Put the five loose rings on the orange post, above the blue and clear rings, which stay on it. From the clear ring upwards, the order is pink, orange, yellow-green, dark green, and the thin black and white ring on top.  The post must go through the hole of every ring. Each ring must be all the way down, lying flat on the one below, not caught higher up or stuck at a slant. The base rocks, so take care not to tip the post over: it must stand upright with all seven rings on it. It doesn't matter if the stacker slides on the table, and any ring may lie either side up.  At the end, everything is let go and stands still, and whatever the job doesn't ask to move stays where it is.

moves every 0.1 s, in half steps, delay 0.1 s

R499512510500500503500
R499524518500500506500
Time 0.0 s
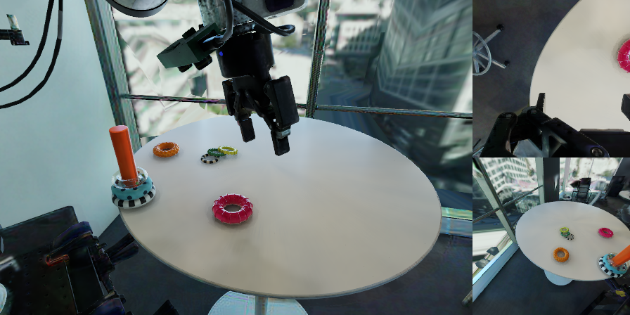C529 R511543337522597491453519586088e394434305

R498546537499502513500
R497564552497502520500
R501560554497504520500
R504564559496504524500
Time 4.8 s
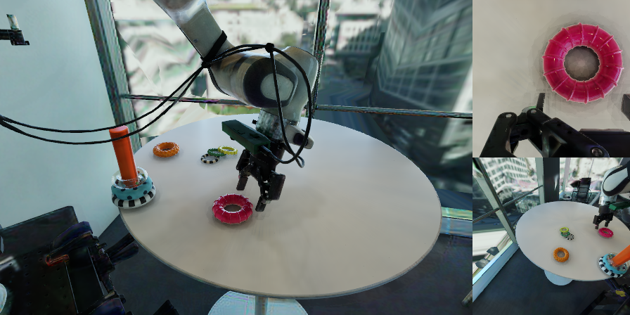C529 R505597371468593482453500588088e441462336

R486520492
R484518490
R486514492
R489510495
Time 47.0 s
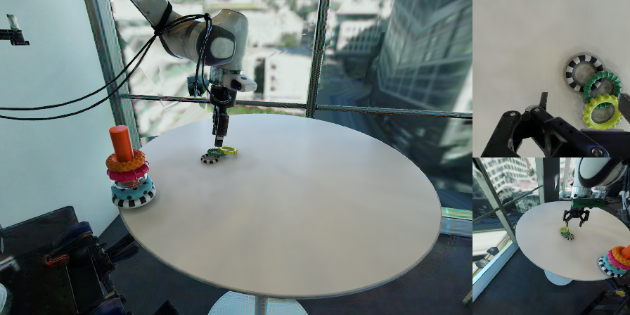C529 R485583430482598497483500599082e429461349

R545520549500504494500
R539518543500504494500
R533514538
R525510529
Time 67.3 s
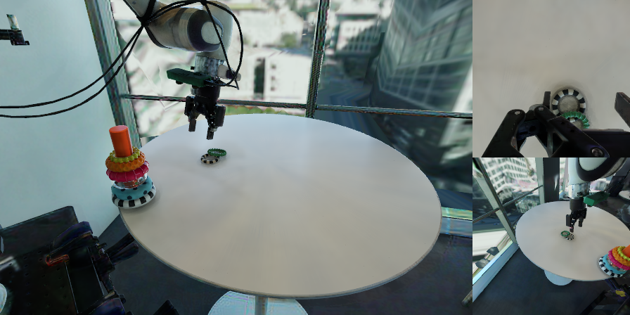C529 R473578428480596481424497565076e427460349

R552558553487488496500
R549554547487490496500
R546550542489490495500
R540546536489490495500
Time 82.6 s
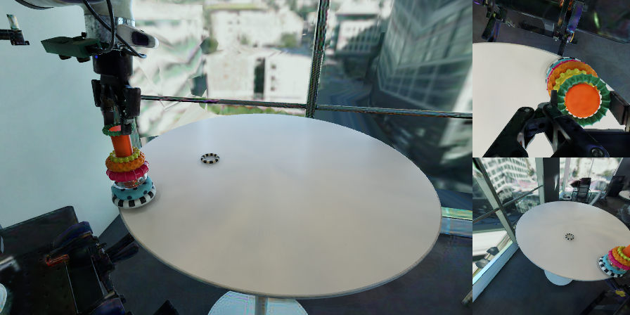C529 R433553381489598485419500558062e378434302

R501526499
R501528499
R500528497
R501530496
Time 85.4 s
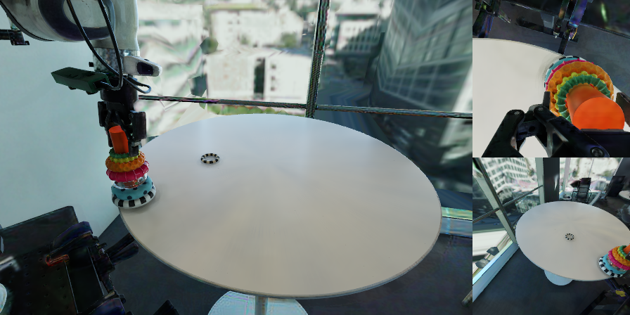C529 R433566380489598486419499558077e384434307

R500496500
R500496500
R500496500
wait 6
R501486501
R506472508
R522464529
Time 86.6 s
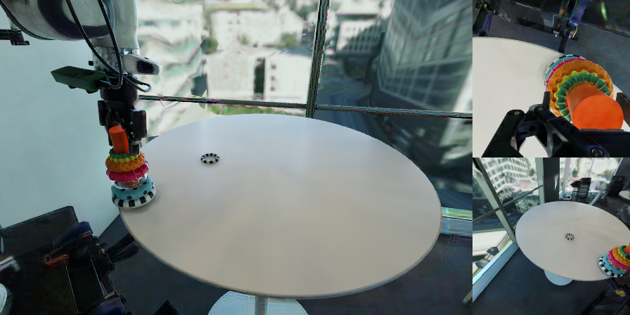C529 R433565381490599487419499558077e383434307

R538460553
R538466553
R549490561
R559516566493500502500
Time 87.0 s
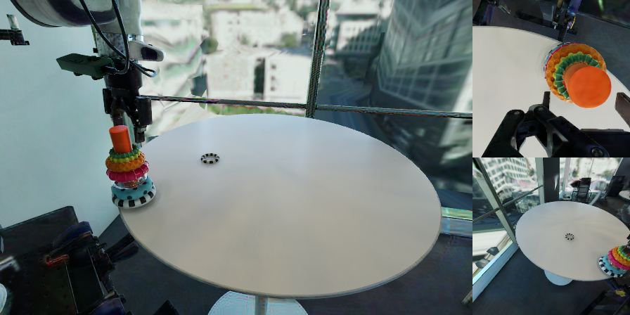C529 R437559387491599490419498558077e385434308

R569534572492500503500
R575548578492502503500
R581556584494504503500
R582560585496506501500
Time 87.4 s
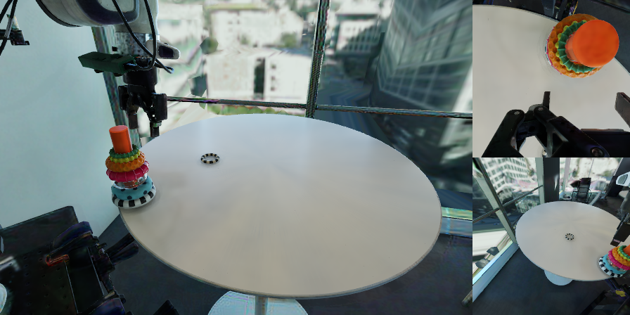C529 R444562395490599489418498557077e393435317

R583562586496506501500
R581562586497506500500
R581562586
R579564588
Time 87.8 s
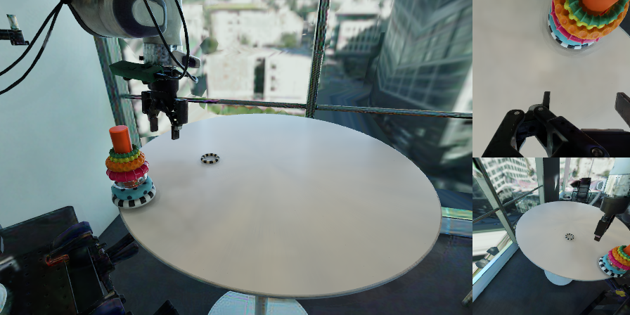C529 R454568405490599489418498557077e404439327

R579566585
R578566586
R578568586
R578570586
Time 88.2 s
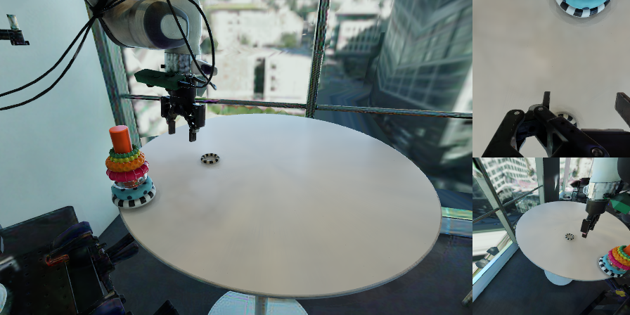C529 R463574415490599489418498557077e414445337

R572568581
R558558564
R548552554496504499500
R542546546494504500500
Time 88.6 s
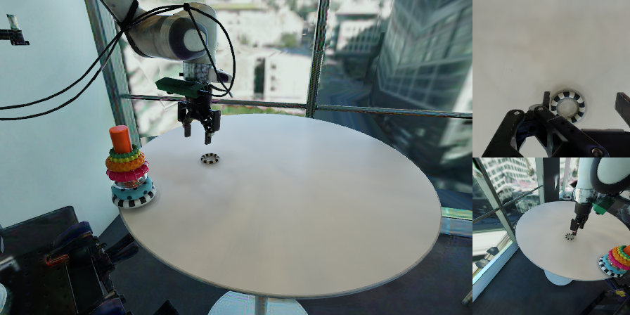C529 R471581424490599491418497557077e421452344

R537540542494504500500
R532538536494504500500
R529536531494504500500
R523532525493504499500
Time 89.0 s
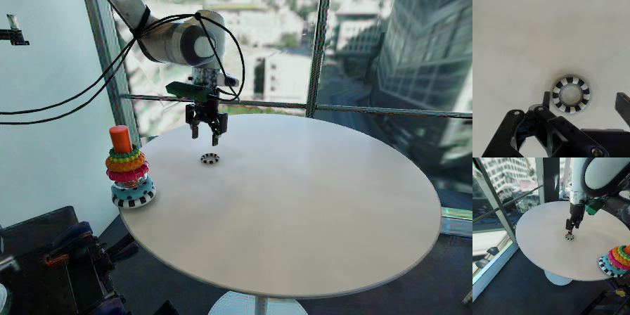C529 R475583428490599491418496557077e425457347

R519530521493504499500
R517530520493504499500
R516530518493504499500
R517530517492504500500
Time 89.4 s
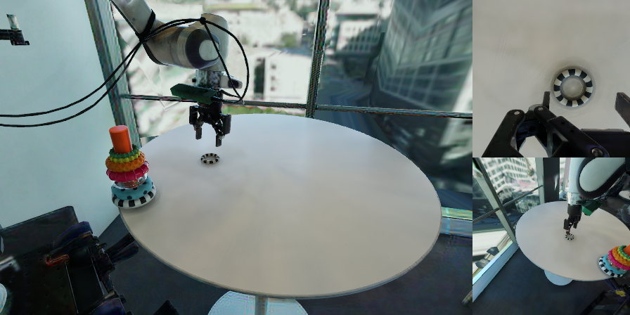C529 R477585431490599492418497557077e427460349

R514528514492504500500
R511526511493504499500
R509524508493504499500
R507522507493504499500
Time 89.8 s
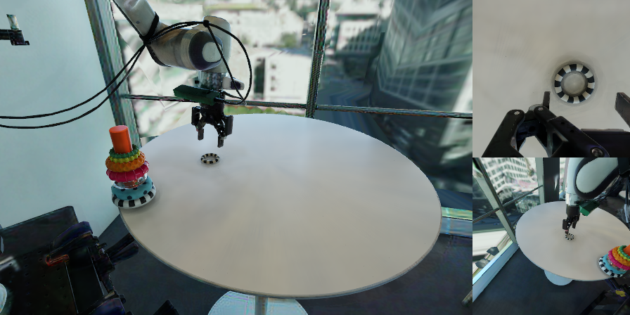C529 R478587432490599491418497557077e428461351

R506520506493504499500
R507518504493504499500
R504518504494504500500
R504514504
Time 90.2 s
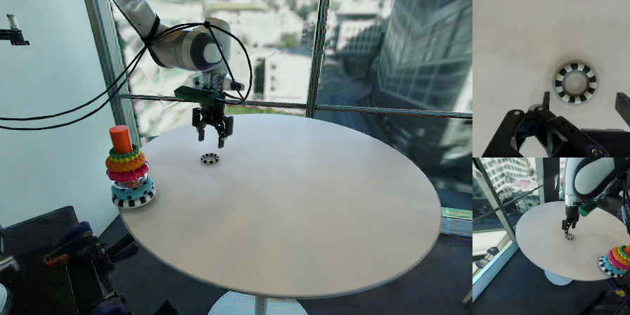C529 R479588433490599489418498558077e428463352

R503508503
hold
R500496500
R499494499
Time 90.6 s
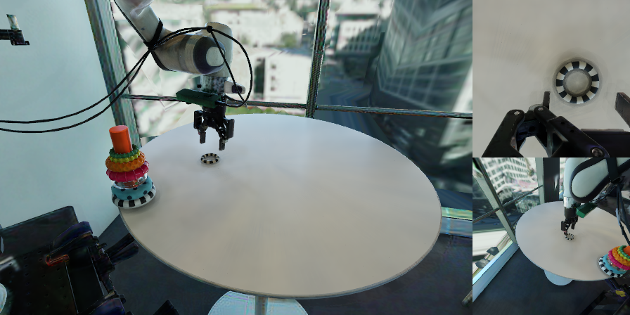C529 R479590433490599488419498559077e429465353

R497494497
R497496497
R496496496
R496496496
R496496496
R496496496
R496496496
R496496496
R496496496
R496498496
R496498496
R496500496
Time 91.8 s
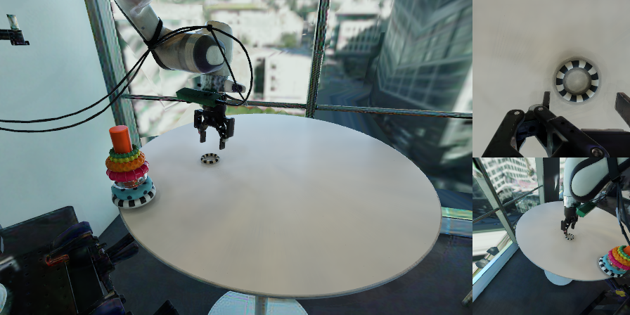C529 R479589433490599488419499559077e429464353

hold
hold
hold
hold
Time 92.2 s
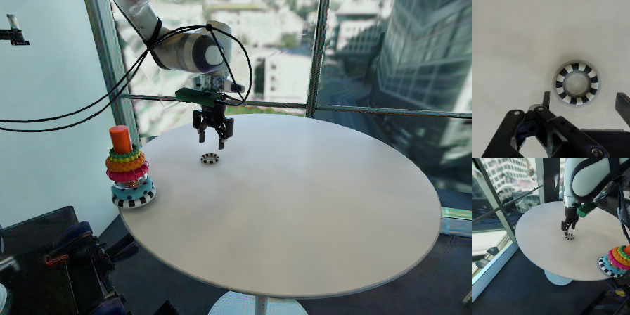C529 R479589433490599488419499559077e429464353

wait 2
R500512500
R497524494501500499500
R496534493
R497540494501500496500
R500538497
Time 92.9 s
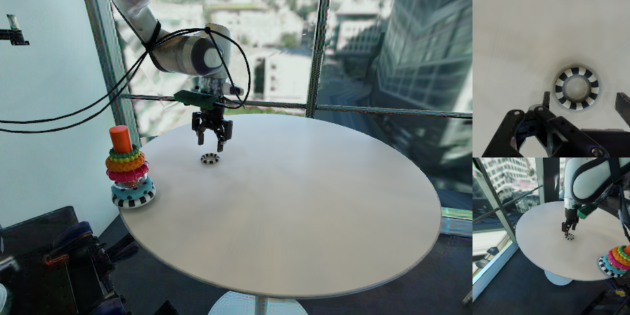C529 R477592431489599488419498558077e429464353

R504530501
R509528503
R510528504
R510532504
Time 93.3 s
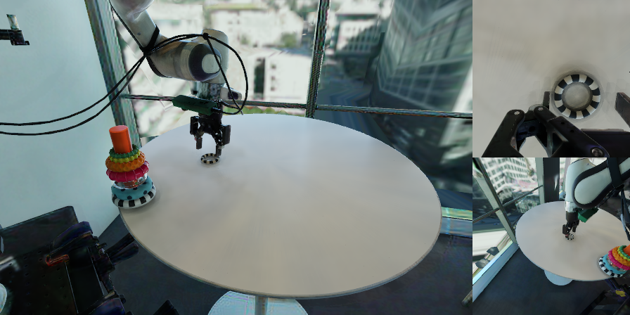C529 R476594430490599488419498558077e429464353

R511530505
R510532507
R511532508
R511528508
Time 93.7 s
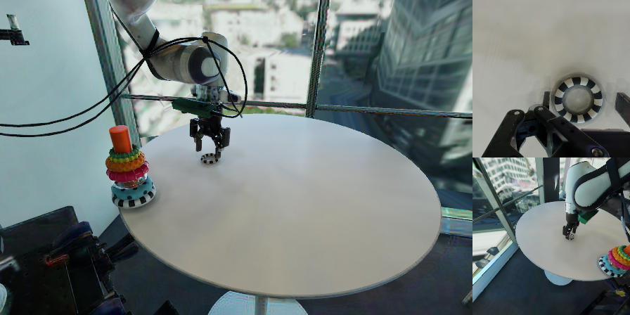C529 R476596430490599488419498558077e429464353

R511524508
R513520510
R513518510
R513518510
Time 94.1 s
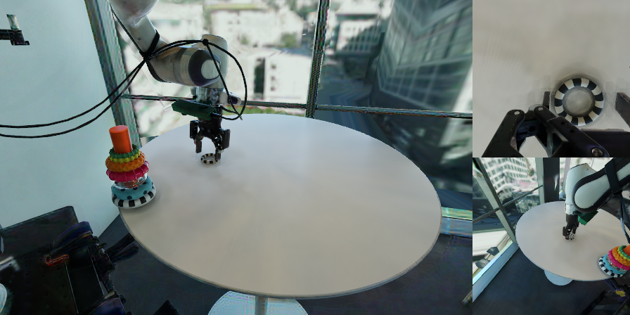C529 R476597430490599488419499558077e429465353

R511516508
R509512508
R507506507
R507500507
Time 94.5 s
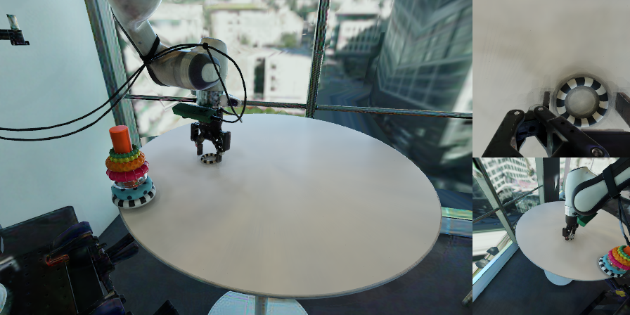C529 R477599430491599488419500558077e430466354

R506498506
R503496503
hold
hold
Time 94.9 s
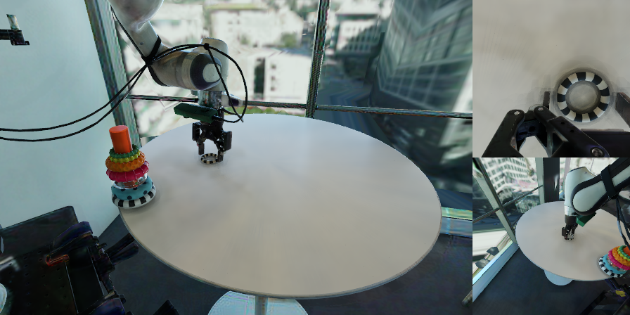C529 R478599431492599489419500559077e430467354

R497500497
R497500497
R497500497
R497500497
R497498497
R497498497
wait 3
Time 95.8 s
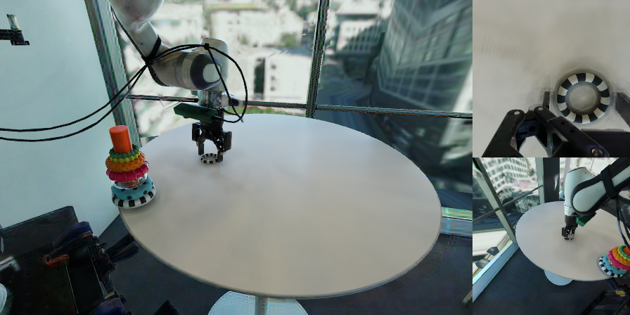C529 R477599431491599488419500559077e430467355

hold
R500498500501500499460
R500498500501500499460
R500498500501500499460
R500498500501500499460
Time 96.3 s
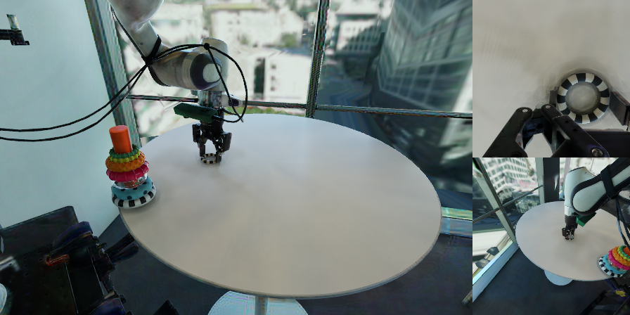C529 R477599431491599488419500559063e430467355

R499500499501500499460
R499500499501500499460
R499500499500500500460
hold
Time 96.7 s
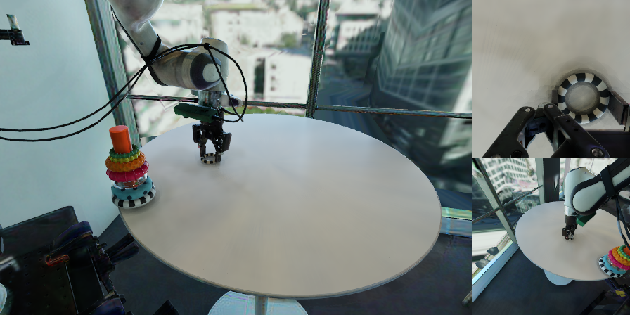C529 R477599431491599488419500558061e429466354

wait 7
R499482499
R499464499
R487426485
R475394471
R451372444
R432360423499500501490
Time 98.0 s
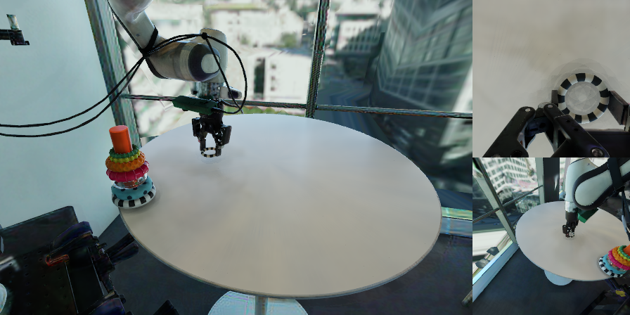C529 R478591431493599489419501558061e427462352

R438394432
R425400419
R418406409499504504490
R406402398499504504490
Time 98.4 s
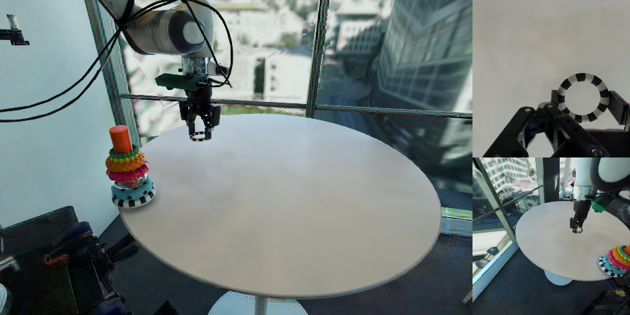C529 R469574421496599488418503557061e416448340

R401394390
R421416415
R421416412
R417416408
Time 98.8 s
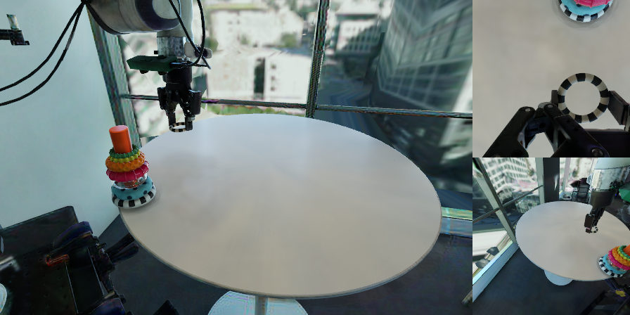C529 R460562410496599487419505558061e405440329

R406412398500502506490
R399406388
R404420395
R415440409503496503490
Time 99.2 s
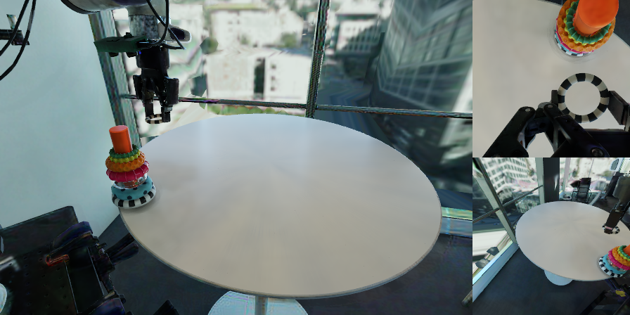C529 R449552397496599485420505560061e392435316

R427460426503496503490
R444476451504496504490
R453490465504496507490
R460498475504496507490
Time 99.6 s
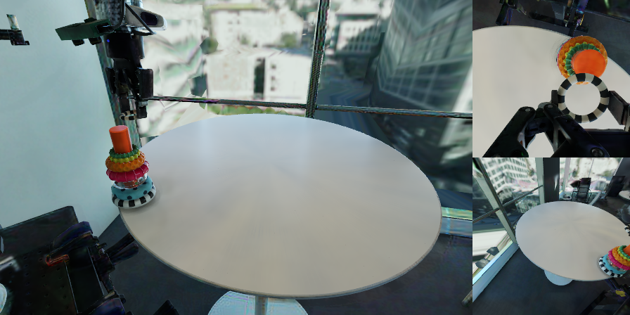C529 R440546385498599485421507560061e380434303

R463504481504494507490
R466504486504494507490
R469502492504494507490
R476498499506494506490
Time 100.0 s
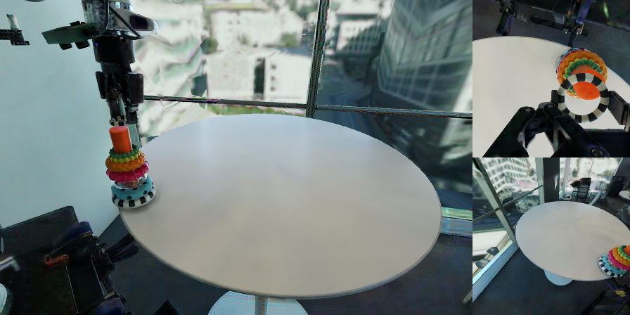C529 R436548381497599484420507560061e377435299

R480500506506494506490
R483502509506494506490
R485508510506496506490
R485506513509496506490
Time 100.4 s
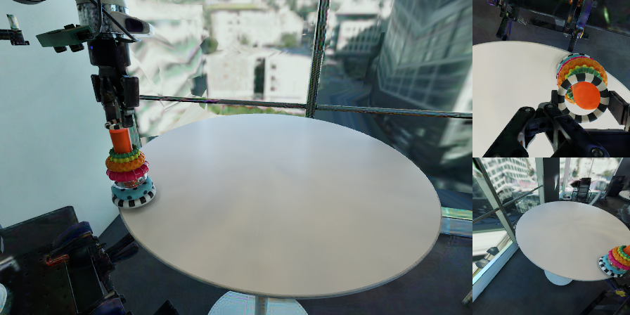C529 R435549379497599483420508560061e376435298

R486502514509496506490
R488498516507496504490
R489494517507494504490
R490492519507494504490
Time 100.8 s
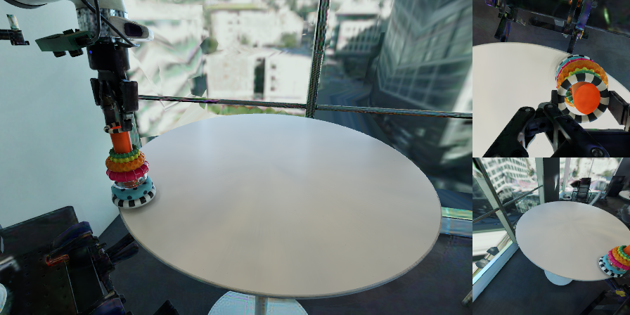C529 R435550379497599484420507560061e375435298

R490492519507494504490
R492492514504496504490
R496494510
R500496506
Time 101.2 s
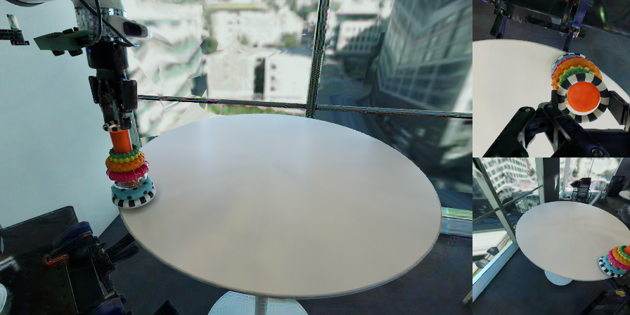C529 R433550380496599486419505559061e375435298

R501498504
R503498503
R503498503
R504498501
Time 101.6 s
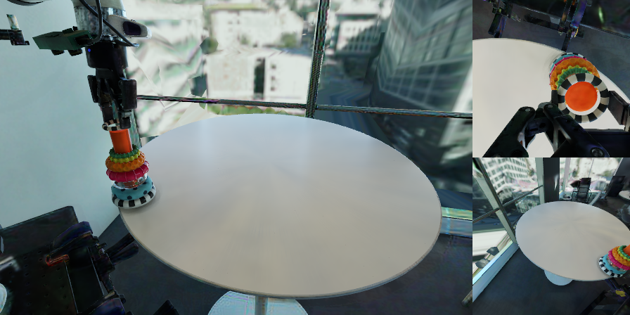C529 R433550381495599487419504558061e375435298

hold
hold
hold
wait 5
R500506500
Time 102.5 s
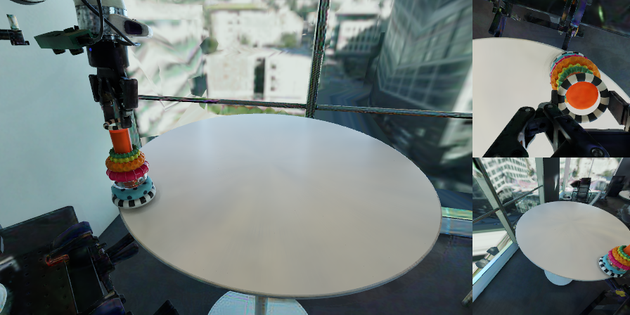C529 R434549381495599487419504559061e375435298

R500512500
R501514501
R503516500
R503520500
